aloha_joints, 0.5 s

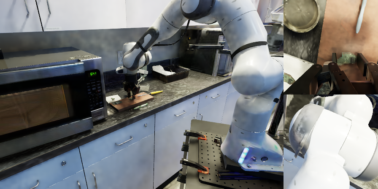R joints -38 36 11 -103 -11 139 -86, 580 -308 39, 0 -1 -100, -91 41 -1, 40. Camera 232 610 496, 26 -87 -41, -96 -28 -1
[-0.670, 0.623, 0.197, -1.805, -0.196, 2.426, -1.503, 0.45]

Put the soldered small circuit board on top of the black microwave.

[-0.673, 0.300, 0.247, -1.859, -0.019, 2.210, -1.240, 0.00]
